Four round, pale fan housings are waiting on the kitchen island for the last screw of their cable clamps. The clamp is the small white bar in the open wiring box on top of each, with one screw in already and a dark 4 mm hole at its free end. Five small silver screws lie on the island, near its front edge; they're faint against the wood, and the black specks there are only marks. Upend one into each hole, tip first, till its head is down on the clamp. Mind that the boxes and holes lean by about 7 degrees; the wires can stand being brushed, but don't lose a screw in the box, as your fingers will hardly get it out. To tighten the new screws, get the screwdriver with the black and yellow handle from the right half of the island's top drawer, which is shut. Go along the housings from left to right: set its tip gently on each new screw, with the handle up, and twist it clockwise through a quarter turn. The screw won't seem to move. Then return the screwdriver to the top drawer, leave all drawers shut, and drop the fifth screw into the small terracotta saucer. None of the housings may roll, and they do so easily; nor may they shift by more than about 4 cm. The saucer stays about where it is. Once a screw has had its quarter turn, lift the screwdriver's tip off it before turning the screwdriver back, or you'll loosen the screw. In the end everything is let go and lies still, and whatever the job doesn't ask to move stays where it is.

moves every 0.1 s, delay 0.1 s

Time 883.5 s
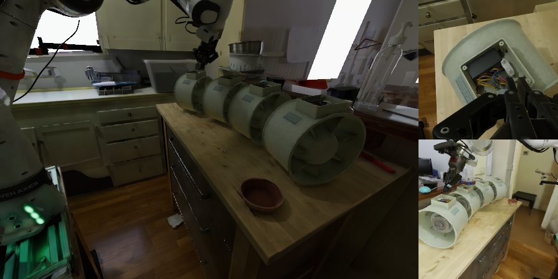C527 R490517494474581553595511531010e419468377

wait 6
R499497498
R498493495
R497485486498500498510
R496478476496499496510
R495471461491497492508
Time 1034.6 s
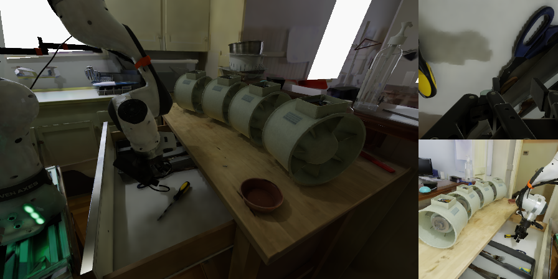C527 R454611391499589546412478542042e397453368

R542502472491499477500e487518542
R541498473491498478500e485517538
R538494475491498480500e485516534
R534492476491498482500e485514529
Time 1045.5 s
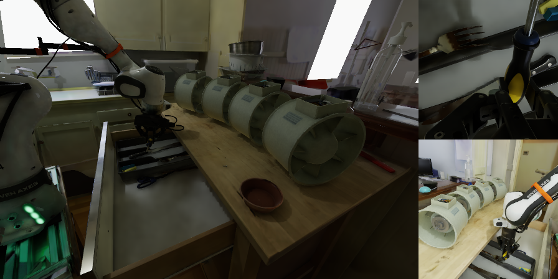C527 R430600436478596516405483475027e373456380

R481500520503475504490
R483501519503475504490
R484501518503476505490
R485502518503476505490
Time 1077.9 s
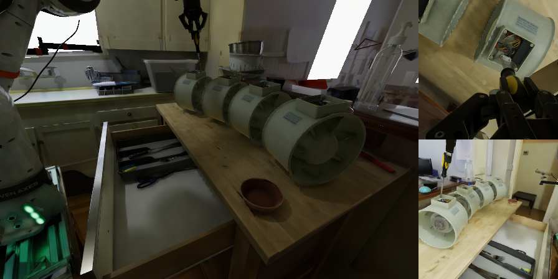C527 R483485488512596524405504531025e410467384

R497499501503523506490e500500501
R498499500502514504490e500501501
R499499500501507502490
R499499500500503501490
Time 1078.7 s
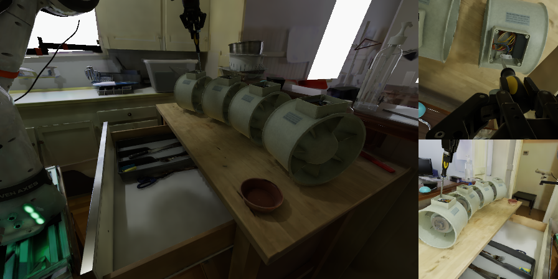C527 R483485488512596523415498553025e410467384

R498498500e500500500
R497496499e499499499
R496494499500500500490e498498499
R497494499e498498499
R497495499
R498497499
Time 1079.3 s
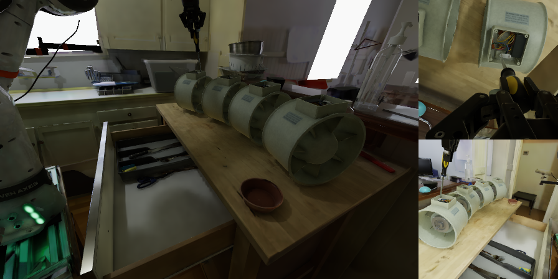C527 R482484488513596524415498553025e409467384

R498499499
hold
hold
hold
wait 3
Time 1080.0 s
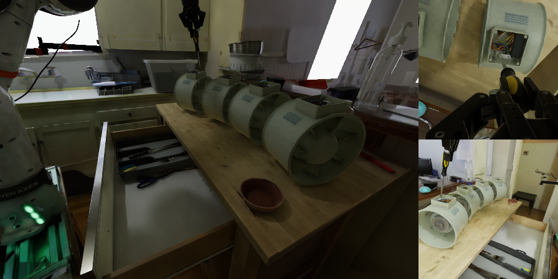C527 R482483488513596523415498553025e409467384

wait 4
R501502501e500500500
R500505501e501501501
R500506502499500501490e501502502
R500506502e501502502
R501506502
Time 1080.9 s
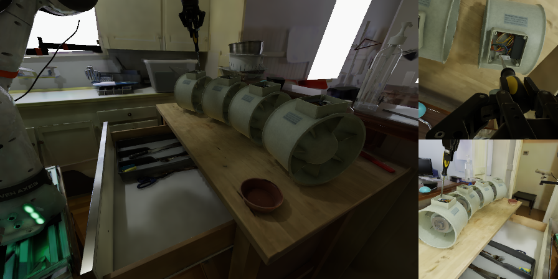C527 R482484487512597523415498553025e409467384

R502503502
R502502502
R501501502
R501501502
R501501502
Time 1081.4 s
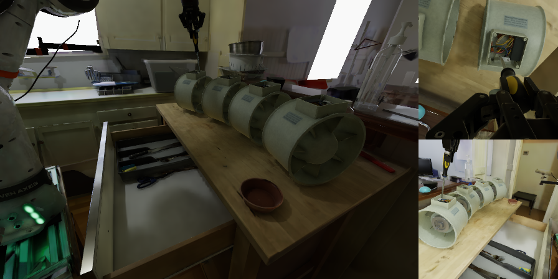C527 R482484487512597522415498553025e409467384

R501501501
hold
hold
hold
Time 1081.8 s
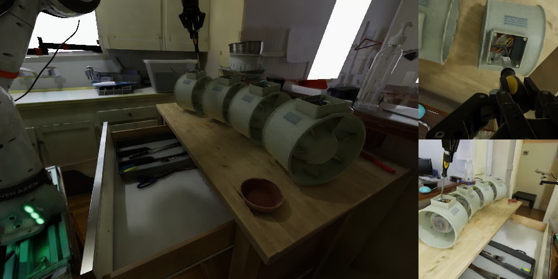C527 R482484488512597522415498553025e410468385

hold
R500501500500503500490e499498499
R500501501501510502490e499498499
R499501501503520504490e499498499
R499501502504527506490e499499499
R499501502504531507490e499499499
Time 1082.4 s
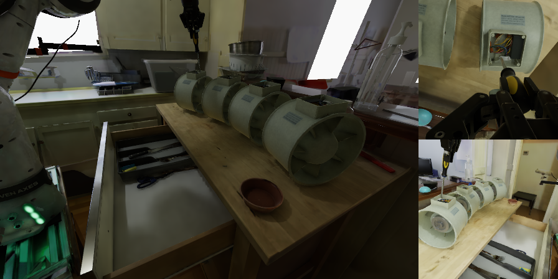C527 R482484488512597522423495563025e410468385

R499501503504530507490e499499499
R499501502503523505490e499499499
R500501502502514503490e499499499
R500500502501507501490
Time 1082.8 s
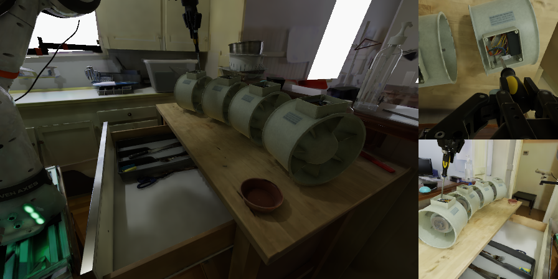C527 R481484488511597523444488582025e410468385

R500500502501503500490
hold
hold
hold
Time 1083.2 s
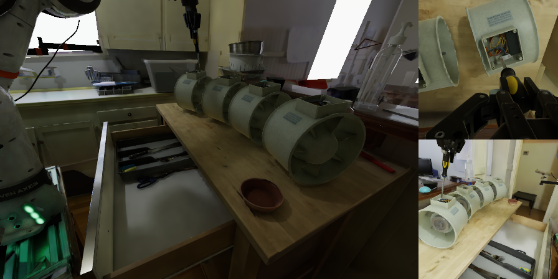C527 R481484488511597523447487584025e410468385

hold
R500500501501503500490e499499499
R500500502502510502490e499499499
R500501501503518504490e499499499
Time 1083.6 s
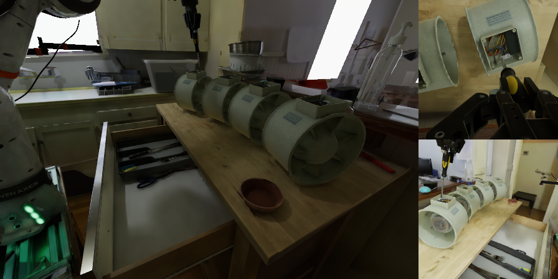C527 R481484488512597523449486585025e410468385

R500501501503525506490e499499499
R500501501504526506490e499499499
R500501501503521505490e499499499
R500501500502513503490e499499499
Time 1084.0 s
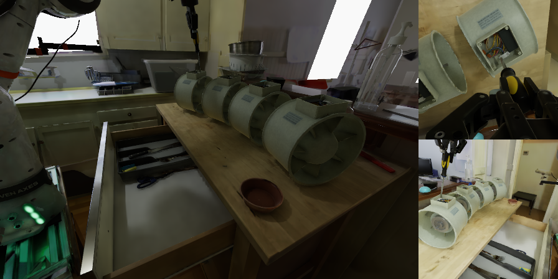C527 R481484489512597523471481594025e409468385

R500501499501506502490
hold
hold
hold
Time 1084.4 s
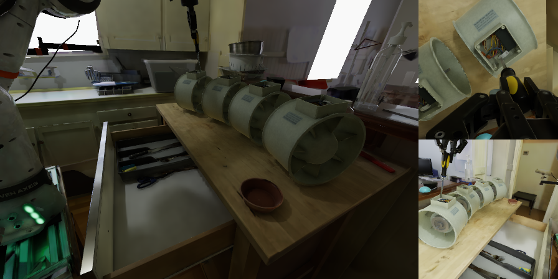C527 R481484489512596524479479596025e409468385

hold
hold
hold
R499501498
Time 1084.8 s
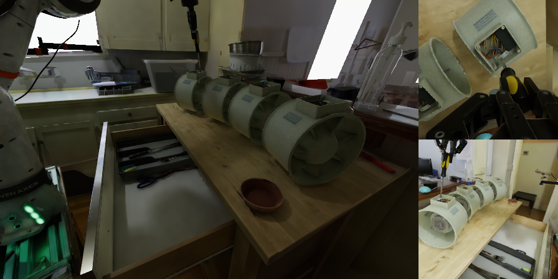C527 R481484490512596524479479596025e409468385

R499501498
R499501498
R499500498
R499500498
R499500498
R499500498
R499499498
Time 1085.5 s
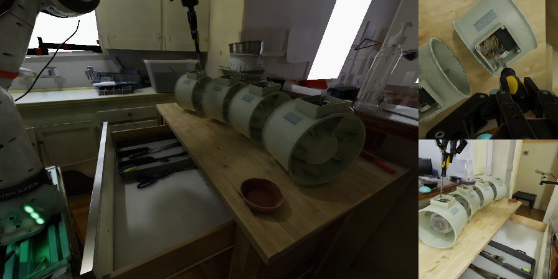C527 R481484489512596524480478596025e409468385

R499496498
R498493497
R496488494
R494482492500500499490
R494476487501498498490
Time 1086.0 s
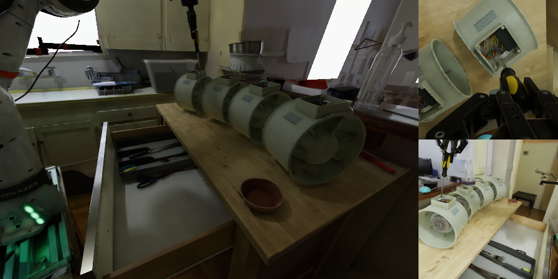C527 R481484489511596524480479596025e409467384

R494471482501497497490
R497471475499493495490
R501472470498489494490
R509475467496484492490
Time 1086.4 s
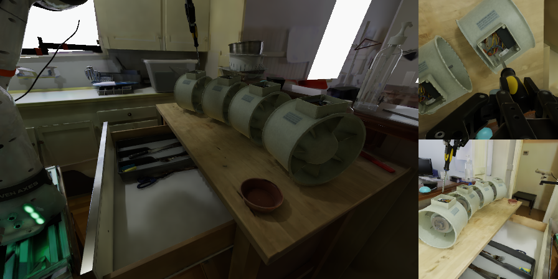C527 R480477485513596525476478595025e407464381

R516479466494481490490
R521482467493479488490
R522484469493477487490
R521484471493477487490
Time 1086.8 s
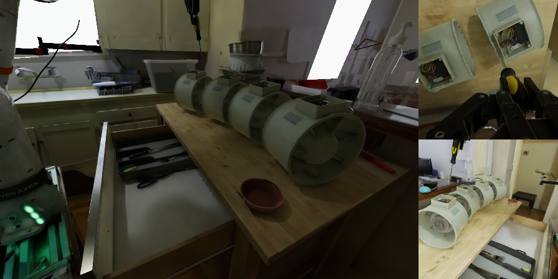C527 R484471476516596524457485589025e406460376

R521483473494476487490
R520482476495476487490
R521482478496476486490
R520483479496476486490
